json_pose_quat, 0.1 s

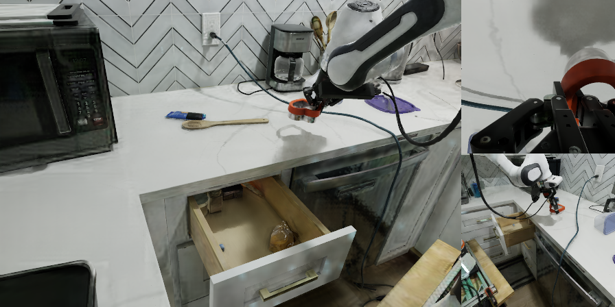R 572 -190 84, 34 -22 -91, 58 82 2, 12. Camera 43 584 465, 66 -54 -53, -61 -79 4
{"arm": {"position": [0.572, -0.190, 0.084], "rotation": [0.199, 0.299, 0.932, -0.053], "gripper": 0.012}}

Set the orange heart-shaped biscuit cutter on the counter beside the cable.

{"arm": {"position": [0.599, -0.213, 0.064], "rotation": [0.201, 0.290, 0.934, -0.060], "gripper": 0.000}}
